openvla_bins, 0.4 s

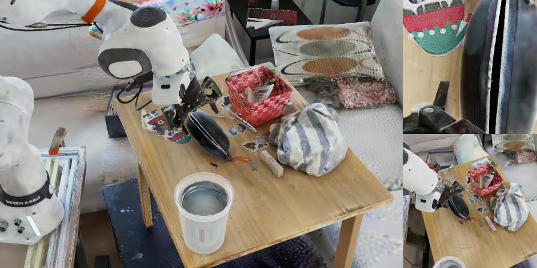R -1 -30 1239, 30 59 75, 80 -58 13, 88. Camera 867, -1 -75 -66

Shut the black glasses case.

120 100 97 128 128 128 255
